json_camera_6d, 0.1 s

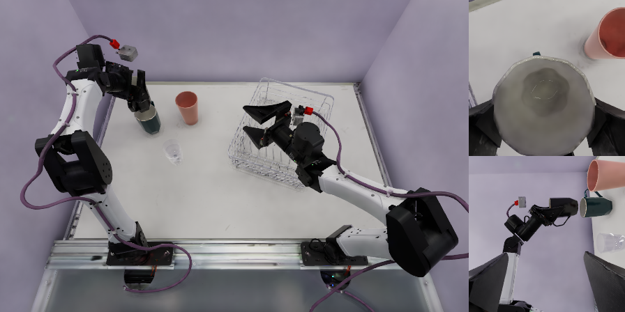R 43 -109 716, -60 -68 41, 1 51 86, 87. L -343 -222 856, 26 -28 93, 94 30 -17, 79. Camera 855, 0 -49 -87
{"right": {"position": [0.043, -0.109, 0.716], "rotation": [0.798, -0.523, 0.300, 0.010, 0.509, 0.861], "gripper": 0.087}, "left": {"position": [-0.343, -0.222, 0.856], "rotation": [0.226, -0.913, -0.339, 0.940, 0.296, -0.170], "gripper": 0.079}}

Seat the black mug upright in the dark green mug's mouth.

{"right": {"position": [0.043, -0.109, 0.716], "rotation": [0.798, -0.523, 0.300, 0.010, 0.508, 0.861], "gripper": 0.088}, "left": {"position": [-0.342, -0.218, 0.860], "rotation": [0.227, -0.916, -0.330, 0.936, 0.299, -0.185], "gripper": 0.039}}
